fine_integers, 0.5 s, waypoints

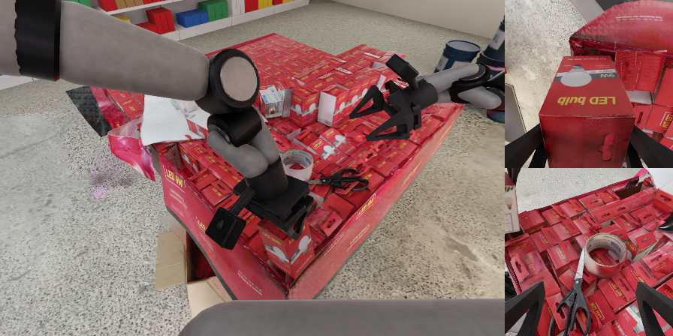R 499 -172 175, -14 86 -50, 99 17 1, 75. L 286 15 131, -15 -28 -95, 67 68 -31, 58. Base. Camera 68 61 500, 69 1 -73, 0 -100 -1
49935,-17156,17465,-14192,-16906,-8291,7525,28599,1451,13054,-11475,-28406,4939,5810,0,0,0

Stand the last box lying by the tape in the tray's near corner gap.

49935,-17156,17465,-14187,-16912,-8314,7556,29072,1781,12053,-11487,-28395,4676,5585,-2,0,7
